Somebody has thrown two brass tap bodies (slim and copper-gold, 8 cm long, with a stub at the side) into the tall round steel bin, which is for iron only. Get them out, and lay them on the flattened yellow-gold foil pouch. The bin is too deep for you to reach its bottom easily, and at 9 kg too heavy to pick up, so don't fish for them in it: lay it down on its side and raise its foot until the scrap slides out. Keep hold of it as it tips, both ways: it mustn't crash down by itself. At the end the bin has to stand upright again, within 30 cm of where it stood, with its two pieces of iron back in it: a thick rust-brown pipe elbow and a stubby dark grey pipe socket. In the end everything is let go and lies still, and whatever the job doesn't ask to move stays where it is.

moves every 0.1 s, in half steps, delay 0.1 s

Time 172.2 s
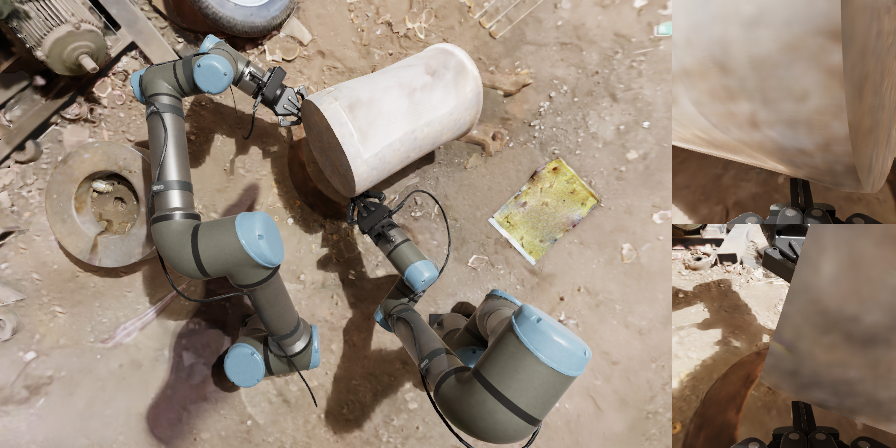C595 R501740256445548568578499563000 L479742300579538452454487412000

R498492504 L502498496
R498492504 L502498496
R498492504 L502498496
R498492504 L502498496
R498492504 L502496496
R498492504 L502496496
R498492504 L502496496
R498492504 L502496496
R498492504 L502496496
R498492504 L502498496
R498494504
R498496502 L500500496
R496496502 L500502496
R496496502 L500502496
R496498502 L500504496
R496498502 L500504496
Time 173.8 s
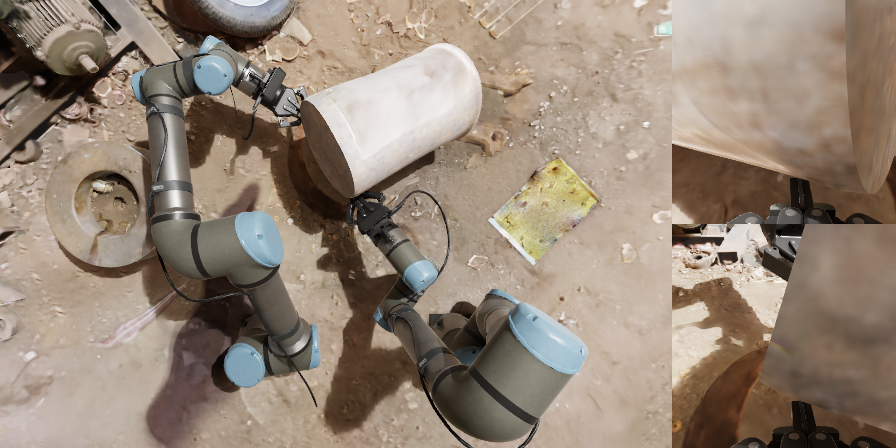C595 R501741256445548568578499563000 L479743299579538452454487412000

R496500502 L500506496
R496500502 L500506496
R496500502 L500506496
R496500502 L500506494
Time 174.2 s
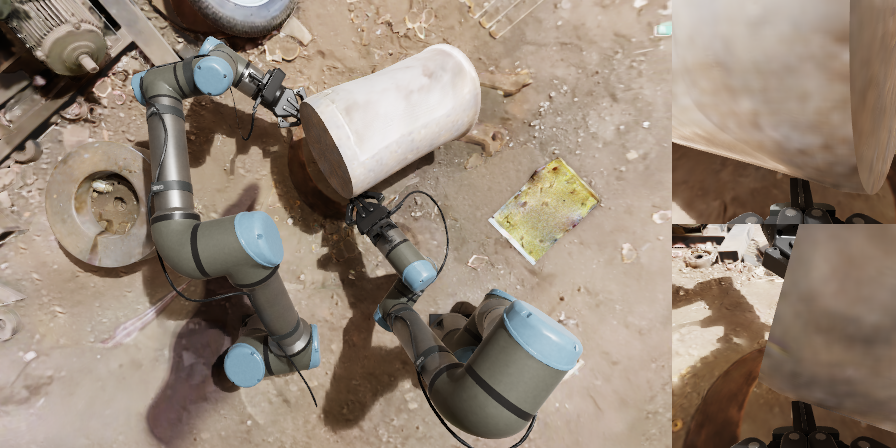C595 R500742256445548568578499563000 L478744299579538452454487412000

R496500502 L500506494
R496500502 L500506494
R496498502 L500504496
R496498502 L500504496
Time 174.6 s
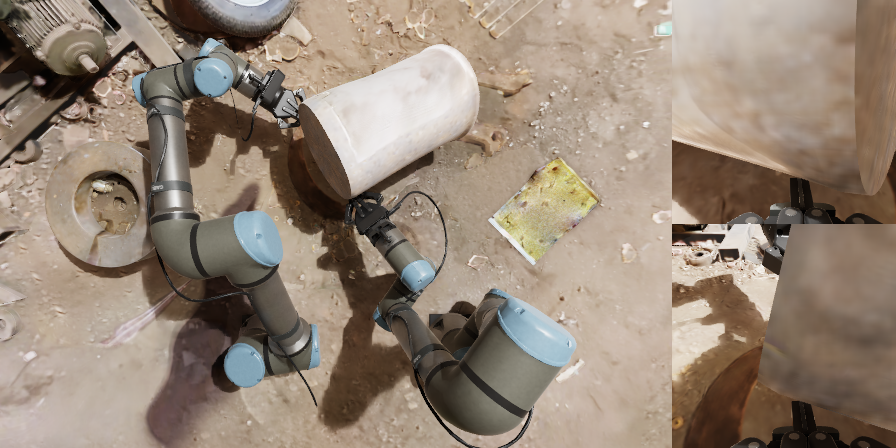C595 R500743256445548568577499563000 L478745299579538453454487412000

R496500502 L500506496
R496500502 L500506494
R496500502 L500506494
R496498502 L500506494
